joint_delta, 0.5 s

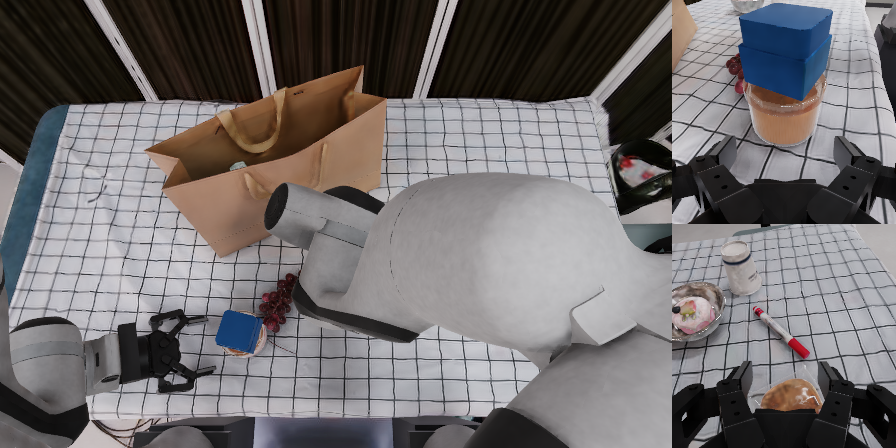R joints 27 8 4 -144 -42 115 116, 354 -183 114, -4 -72 -70, -99 12 -7, 59. L joints -1 20 35 -168 -76 110 143, 214 214 40, 23 -83 -50, -96 -27 -1, 85. Camera 131 -28 860, 37 -1 -93, -1 -100 0

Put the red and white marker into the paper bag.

R484538478439409570509499 L500500500500500500500501
